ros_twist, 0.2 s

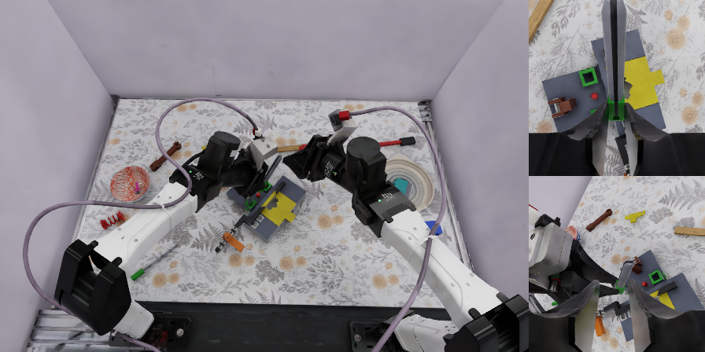R 371 -46 274, 69 66 -29, 45 -70 -55, 30. L 356 32 169, 40 -66 -63, -80 -59 12, 16. Camera -5 10 909, 46 2 -89, 2 -100 0

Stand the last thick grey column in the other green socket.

right_twist: {linear: {x: 0.000, y: 0.000, z: 0.000}, angular: {x: 0.00, y: 0.00, z: 0.00}}
right_gripper: {position: 0.029}
left_twist: {linear: {x: 0.011, y: -0.007, z: 0.029}, angular: {x: -0.06, y: -0.09, z: -0.01}}
left_gripper: {position: 0.000}
